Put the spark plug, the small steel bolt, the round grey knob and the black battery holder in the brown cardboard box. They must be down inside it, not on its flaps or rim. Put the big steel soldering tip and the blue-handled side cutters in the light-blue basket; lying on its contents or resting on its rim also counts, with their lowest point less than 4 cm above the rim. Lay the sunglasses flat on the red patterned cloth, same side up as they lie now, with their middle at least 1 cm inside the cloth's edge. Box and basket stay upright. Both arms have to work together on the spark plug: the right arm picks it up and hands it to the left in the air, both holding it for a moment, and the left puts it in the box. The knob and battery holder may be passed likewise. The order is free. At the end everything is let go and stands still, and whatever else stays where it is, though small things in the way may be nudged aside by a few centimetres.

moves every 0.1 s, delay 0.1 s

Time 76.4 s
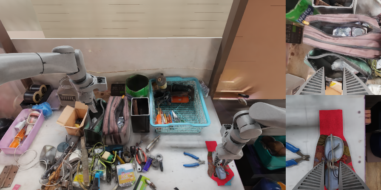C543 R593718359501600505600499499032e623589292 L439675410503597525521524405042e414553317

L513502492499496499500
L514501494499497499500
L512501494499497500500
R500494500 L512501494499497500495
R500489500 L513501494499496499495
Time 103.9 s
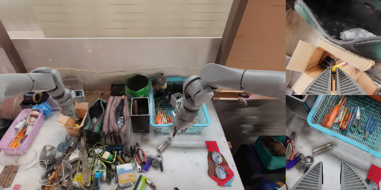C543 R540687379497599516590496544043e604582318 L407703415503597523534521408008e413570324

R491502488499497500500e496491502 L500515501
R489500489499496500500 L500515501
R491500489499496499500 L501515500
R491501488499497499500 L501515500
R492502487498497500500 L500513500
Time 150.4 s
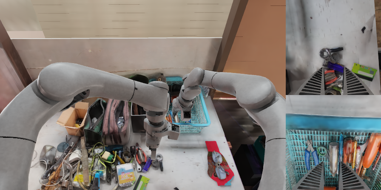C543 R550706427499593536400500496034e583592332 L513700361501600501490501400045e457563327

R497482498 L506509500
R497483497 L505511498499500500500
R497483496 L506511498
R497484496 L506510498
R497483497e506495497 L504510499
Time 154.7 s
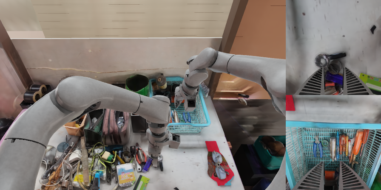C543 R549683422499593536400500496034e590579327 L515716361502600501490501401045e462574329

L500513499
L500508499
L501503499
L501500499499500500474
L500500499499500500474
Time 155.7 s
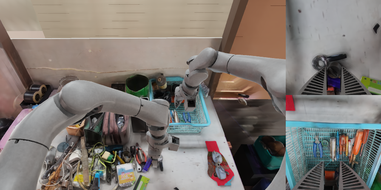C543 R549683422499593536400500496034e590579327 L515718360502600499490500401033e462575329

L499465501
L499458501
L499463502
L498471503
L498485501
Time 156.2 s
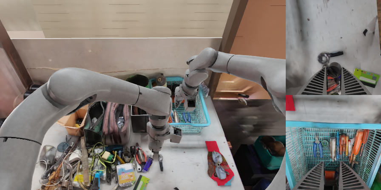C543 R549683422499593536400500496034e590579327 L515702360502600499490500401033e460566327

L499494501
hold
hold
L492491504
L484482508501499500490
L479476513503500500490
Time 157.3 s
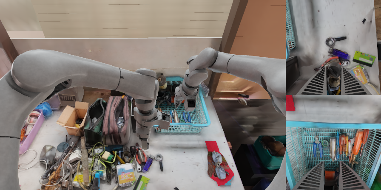C543 R549683422499593536400500496034e590579327 L501686367502600502490503401032e447552323

L476474514
L476476515502500500490
L481483512
L486489509502500499490
L488493507
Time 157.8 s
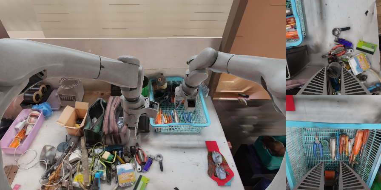C543 R549683422499593536400500496034e590579327 L490676372502600506491506401032e439545319

L488493507
L489494506
L489495506501501500490
L488496507
L487497507
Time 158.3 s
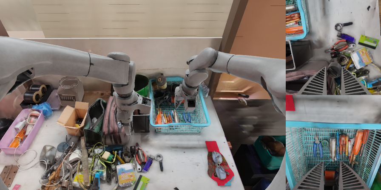C543 R549683422499593536400500496034e590579327 L484674376502600507490507401032e435544317

L487497507501500500490e487501499
L488497507e487501499
L488499505
L487501505501500500490
L487500507
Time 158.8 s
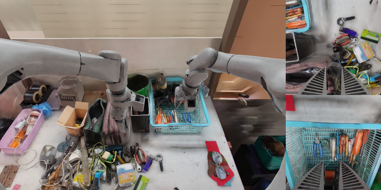C543 R549683422498593536400500496034e590579327 L477673379502600508490508401032e430544317

L487499507
L488499506
L488499507501500499490
L487499508
L487499508
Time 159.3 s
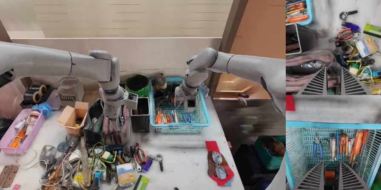C543 R549683422498593536400500496034e590579327 L471673382502600509490510401032e426544316

L488499507501500500490
L488498508
L488499508
L487499507501500500490
L487499508
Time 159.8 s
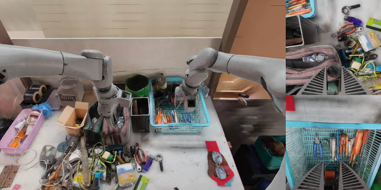C543 R549683422498593536400500496034e590579327 L464673385502599510491511401032e422545315

L487499508
L488499508501500499490
L488498508
L487499508502500500490
L486499508
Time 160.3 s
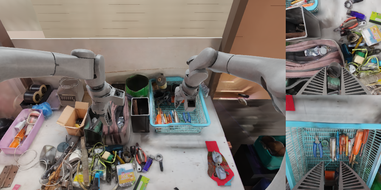C543 R549683422498593536400500496034e590579327 L458673388502599512491512401032e419545314

L487499508
L488499507
L487499508e490504499
L487499508501500500490e489504498
L487501507
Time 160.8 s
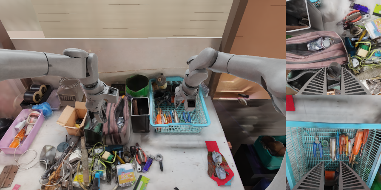C543 R549683422498593536400500496034e590579327 L451673391502599513490513401032e416546313

L486500507501500499490
L487500506
L487499507
L487499508
L486499508501500500490
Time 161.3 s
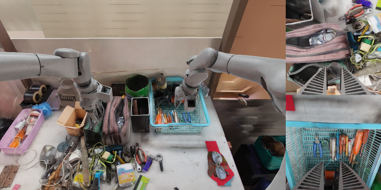C543 R549683422498593536400500496034e590579327 L445673394503599514490514402032e412548313

L486500507
L487500507
L487499508501500500490
L486500507
L486500507
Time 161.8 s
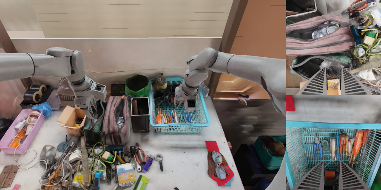C543 R549683422498593536400500496034e590579327 L438673398503599515490516402032e410549312

L486500507501500500490
L487501506
L487501507
L486500508501500500490
L485501507
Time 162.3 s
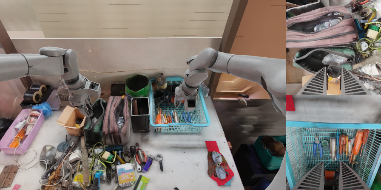C543 R549683422498593536400500496034e590579327 L432673401503599517490517402032e408550312

L485501507
L486501506501500500490
L487501506
L486500507
L485500507
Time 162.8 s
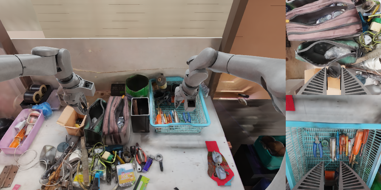C543 R549683422498593536400500496034e590579327 L425673404503598518490518402032e406552312

L485501507501500500490
L486501506
L486501506
L486501507
L485501507501500500490
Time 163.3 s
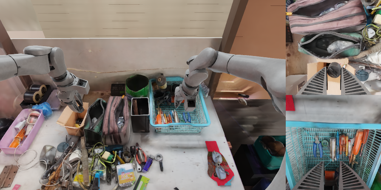C543 R549683422498593536400500496034e590579327 L419673407503598519490519402032e405554312

L485501506
L486501506
L487502506
L486504506
L486504507501500500490
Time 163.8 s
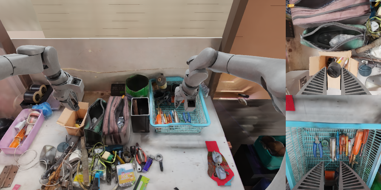C543 R549683422498593536400500496034e590579327 L412673410503598520490520403032e404556313

L487504507
L488503507
L489507506
L491510505
L492512505501501500490
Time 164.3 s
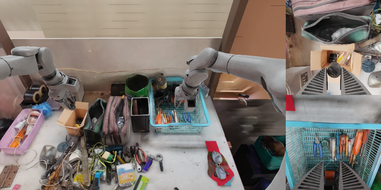C543 R549683422498593536400500496034e590579327 L406676413503598521491521403032e404560315

L492512506
L492512504
L495513503
L498514503
L499515502
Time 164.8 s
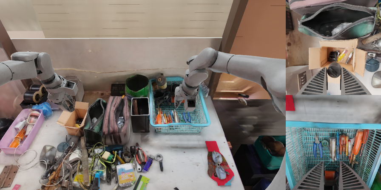C543 R549683422498593536400500496034e590579327 L404682415504598522490522403032e404564317

L499516502
L500515502
L500514502
L500514502
L500515502
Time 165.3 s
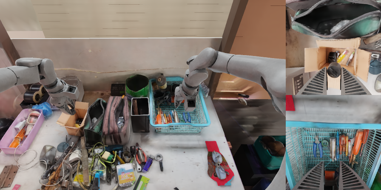C543 R549683422498593536400500496034e590579327 L403689416504598522490522403032e405568319

L500516501
L500515501
L501515501
L501515502
L501516502
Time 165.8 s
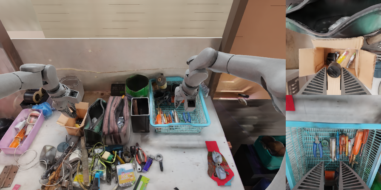C543 R549683422498593536400500496034e590579327 L403696416503598522490522403032e407572322

L501516502
L501515501
L501515501
L501515501
L501515500
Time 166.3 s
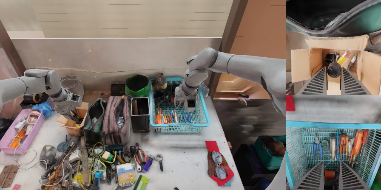C543 R549683422498593536400500496034e590579327 L403704417503598522490522403032e408577324

L502516501
L502513501
L501514500
L501514500
L501515500
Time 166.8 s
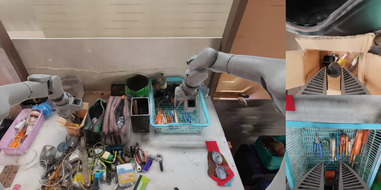C543 R549683422498593536400500496034e590579327 L403710417503598522490522403032e410581325

L502509500
L502503500
L501500501500500500514
L501500501500500500512
L501500501500500499509
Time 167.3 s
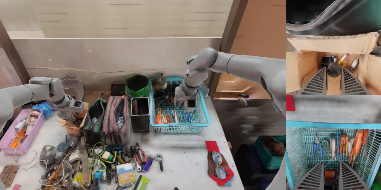C543 R549683422498593536400500496034e590579327 L403713417503598522490522403042e410583326

hold
hold
hold
L500486499
L500471498
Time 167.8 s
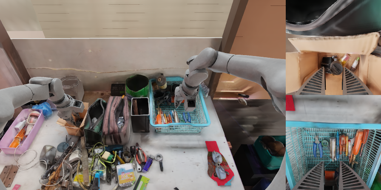C543 R549683422498593536400500496034e590579327 L404711417504598521490522403042e409580325

L499453499
L498443500
L498438501
L498439501
L498450501e490477485
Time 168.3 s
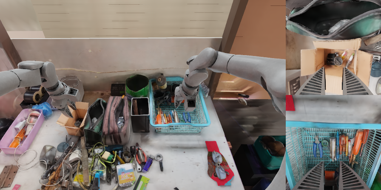C543 R549683422498593536400500496034e590579327 L404686415505598521490521403042e406568320

L498461501e492483488
L498481499
L498492500
L498499500
hold
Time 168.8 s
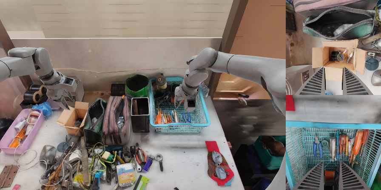C543 R549683422498593536400500496034e590579327 L404676416504597522490522403042e404562316

hold
hold
hold
hold
hold
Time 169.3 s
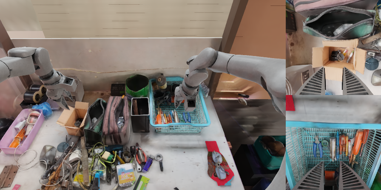C543 R549683422498593536400500496034e590579327 L403676416504597522490522403042e404562316

hold
hold
hold
hold
hold
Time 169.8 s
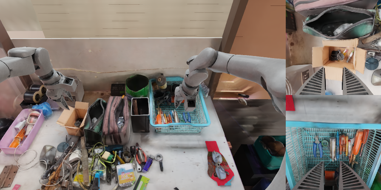C543 R549683422498593536400500496034e590579327 L403676416504597522490522403042e404562316

hold
hold
hold
hold
hold
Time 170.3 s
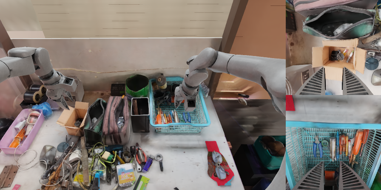C543 R549683422498593536400500496034e590579327 L403676416504597522490522403042e404562316

done
